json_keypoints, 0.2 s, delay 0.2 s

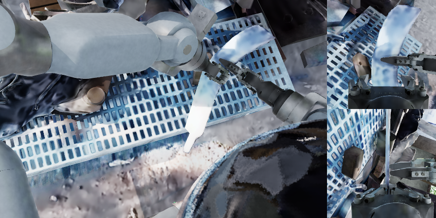R 449 -208 795, 85 50 -18, -6 42 91, 4. L 427 -176 791, 7 -42 -90, -82 -54 19, 73. Camera 79 56 1657, 32 -9 -94, -28 -96 0
{"right": {"points": [347.4, -267.9, 816.0, 449.8, -212.8, 784.0, 448.4, -202.8, 805.7]}, "left": {"points": [418.5, -125.4, 899.6, 388.6, -201.4, 800.1, 464.9, -150.8, 782.2]}}

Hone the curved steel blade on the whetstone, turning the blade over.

{"right": {"points": [346.0, -274.6, 815.1, 451.3, -225.8, 783.1, 451.2, -217.7, 801.4]}, "left": {"points": [426.2, -100.1, 925.7, 402.5, -179.7, 827.1, 482.7, -131.8, 814.3]}}
